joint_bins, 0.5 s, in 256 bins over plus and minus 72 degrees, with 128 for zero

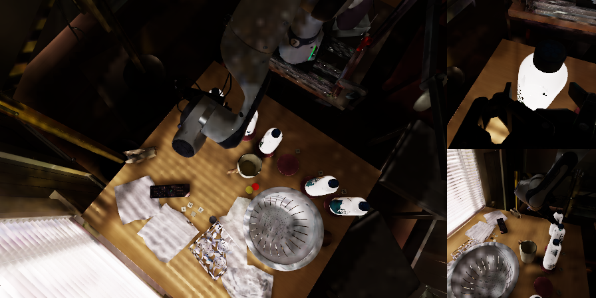R joints 5 37 -15 -110 -12 101 -19, 391 -139 138, -73 -20 -65, -28 96 2, 88. Camera 707 116 1009, -19 -14 -97, -56 83 -1

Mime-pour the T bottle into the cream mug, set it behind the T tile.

128 127 128 126 128 129 128 97
